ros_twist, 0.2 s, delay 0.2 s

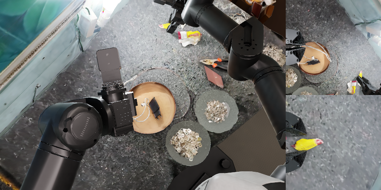R 564 -463 16, 20 13 -97, 49 -87 -2, 36. L 428 -54 366, 20 -16 -97, -61 -80 1, 1. Camera 303 -12 1103, 12 -13 -98, -73 -69 0

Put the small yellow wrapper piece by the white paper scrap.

right_twist: {linear: {x: -0.003, y: 0.001, z: -0.002}, angular: {x: 0.01, y: 0.01, z: 0.00}}
right_gripper: {position: 0.037}
left_twist: {linear: {x: 0.000, y: 0.000, z: 0.000}, angular: {x: 0.00, y: 0.00, z: 0.00}}
left_gripper: {position: 0.000}
